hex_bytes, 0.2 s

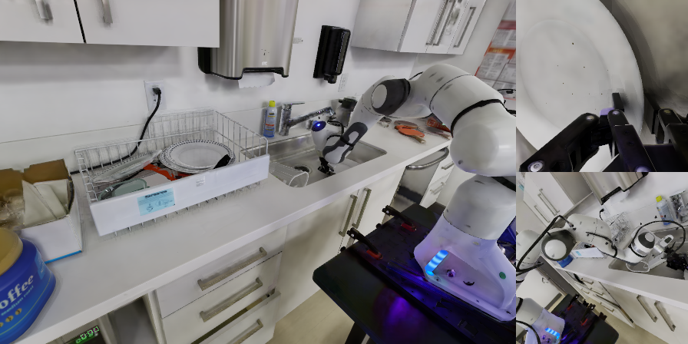R 449 650 1198, 43 85 31, -68 53 -50, 25. Camera 1252, 4 50 87, 100 -7 0

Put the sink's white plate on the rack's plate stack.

7FC803802800800800B95
